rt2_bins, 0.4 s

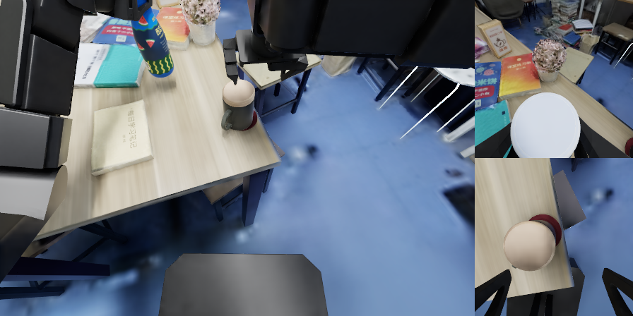R 584 -18 157, 26 6 -97, 15 -99 -2, 99. L 728 238 237, 83 -34 -45, -38 -92 -2, 45. Base. Camera 217 26 457, 49 0 -87, 1 -100 0

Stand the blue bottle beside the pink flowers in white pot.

0 128 128 128 128 128 128 1 203 96 124 127 126 117 179 128 128 128
